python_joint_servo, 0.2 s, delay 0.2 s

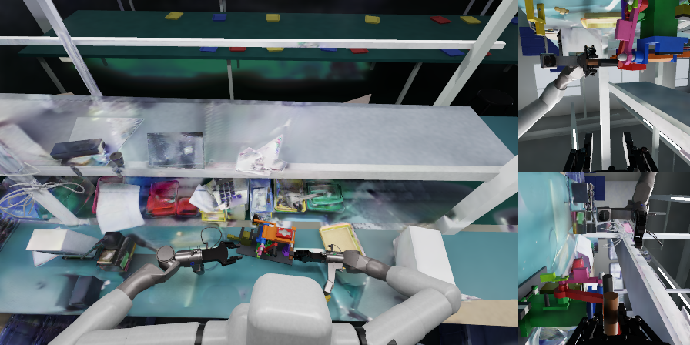R joints 74 64 -120 -96 -52 -30 -53, 330 -83 181, 10 100 0, 0 0 100, 17. L joints -106 94 129 -120 112 12 47, 304 136 272, 22 -96 -20, 97 22 0, 37. Camera -52 57 1192, 63 0 -77, 2 -100 1
right.servo_j([1.294, 1.120, -2.092, -1.673, -0.904, -0.518, -0.922])
right.gripper.move(0.017)
left.servo_j([-1.849, 1.649, 2.243, -2.101, 1.959, 0.207, 0.815])
left.gripper.move(0.037)

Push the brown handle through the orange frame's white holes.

right.servo_j([1.294, 1.117, -2.090, -1.667, -0.897, -0.513, -0.919])
right.gripper.move(0.036)
left.gripper.move(0.038)
